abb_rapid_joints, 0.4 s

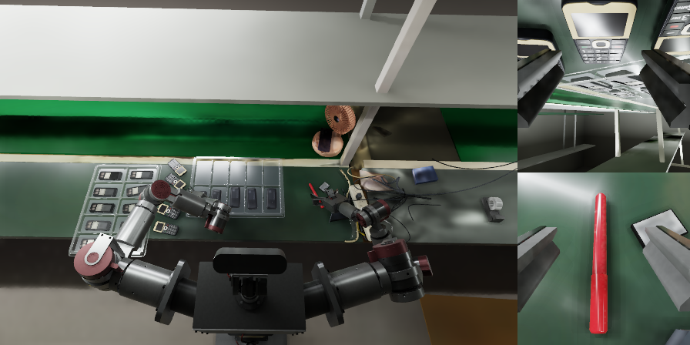R joints 108 -58 -88 -114 37 83 8, 460 -311 51, 65 27 -72, 39 -92 1, 61. L joints 6 89 32 -82 -71 106 16, 434 364 44, 39 72 -57, -87 48 1, 57. Camera -163 -8 1319, 50 -1 -87, 1 -100 2
T_ROB_R: MoveAbsJ [108.2,-57.9,-87.8,-113.9,36.8,83.1,7.7], vmax, fine, tool0;
T_ROB_R: g_MoveTo 61.2;
T_ROB_L: MoveAbsJ [6.1,89.3,31.5,-82.2,-71.5,106.5,15.8], vmax, fine, tool0;
T_ROB_L: g_MoveTo 56.7;

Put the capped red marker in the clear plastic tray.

T_ROB_R: g_MoveTo 62.5;
T_ROB_L: MoveAbsJ [3.5,88.2,29.4,-85.1,-72.9,108.7,15.7], vmax, fine, tool0;
T_ROB_L: g_MoveTo 57.9;
